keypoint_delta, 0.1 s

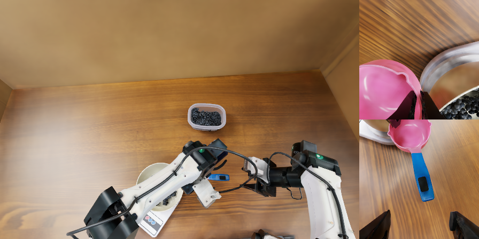R 208 702 155, -68 71 15, 23 1 97, 50. L 31 753 149, -6 100 -5, -77 -8 -63, 5. Camera 865, -1 88 47, 100 1 0

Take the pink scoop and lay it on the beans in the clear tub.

R490501501502500488496499499 L492472503515502511509499503
